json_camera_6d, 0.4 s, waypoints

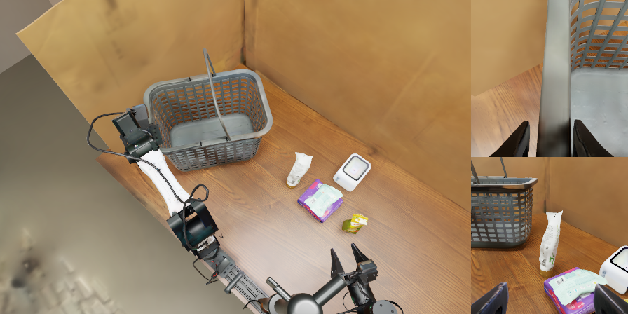R 311 268 868, -24 -85 48, 97 -22 10, 60. L -296 -86 1017, -15 -32 94, 97 -22 8, 28. Camera 1150, -2 -45 -89
{"right": {"position": [0.311, 0.268, 0.868], "rotation": [-0.024, -0.487, -0.873, 0.971, -0.220, 0.096], "gripper": 0.060}, "left": {"position": [-0.296, -0.086, 1.017], "rotation": [-0.179, -0.922, -0.344, 0.972, -0.220, 0.083], "gripper": 0.028}}

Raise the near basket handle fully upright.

{"right": {"position": [0.311, 0.268, 0.868], "rotation": [-0.024, -0.488, -0.872, 0.971, -0.220, 0.097], "gripper": 0.060}, "left": {"position": [-0.296, -0.086, 1.016], "rotation": [-0.184, -0.921, -0.345, 0.972, -0.223, 0.077], "gripper": 0.018}}
